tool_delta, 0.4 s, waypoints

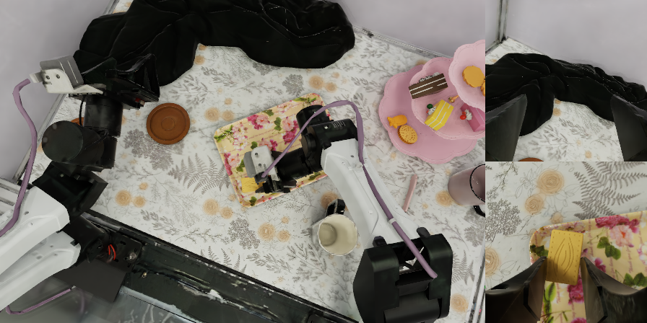R 32 699 100, -81 54 -23, -25 4 97, 35. L -205 507 293, 11 -10 99, 91 -39 -14, 86. Camera 765, 0 98 21, 100 0 0

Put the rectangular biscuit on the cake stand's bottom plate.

R505511407447504531465 L500500500
